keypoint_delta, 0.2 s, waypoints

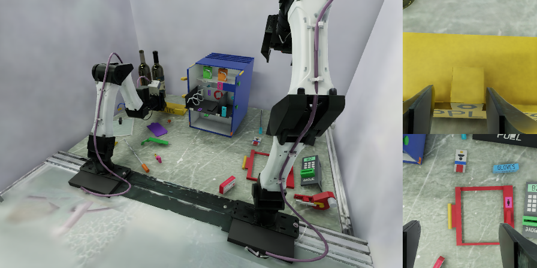R 236 187 660, 24 60 76, 95 2 -32, 60. L -228 566 1109, 32 15 94, 95 -2 -32, 39. Camera 627, 0 58 82, 100 0 0

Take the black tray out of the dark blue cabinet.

R500500500504500499496500502 L501494501505496498497495501
